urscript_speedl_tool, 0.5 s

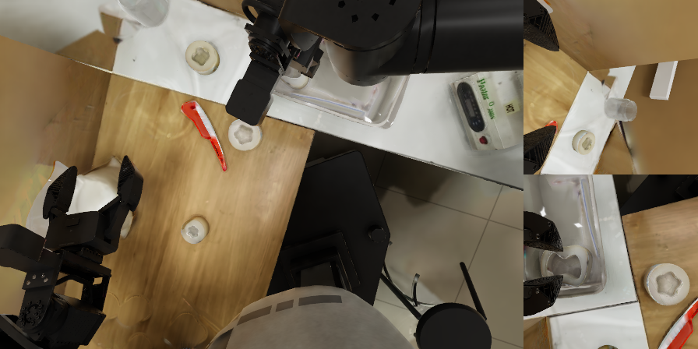R -15 601 133, 0 100 -1, -89 1 46, 31. L -333 502 -34, -16 60 78, 98 1 19, 92. Camera 700, -12 99 -11, 99 12 0

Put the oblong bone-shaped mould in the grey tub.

speedl(in_tool([0.017, 0.061, -0.003, -0.01, 0.00, -0.09]), a=5) # right
rq_move(169) # right
speedl(in_tool([0.000, 0.000, 0.000, 0.00, 0.00, 0.00]), a=5) # left
rq_move(0) # left
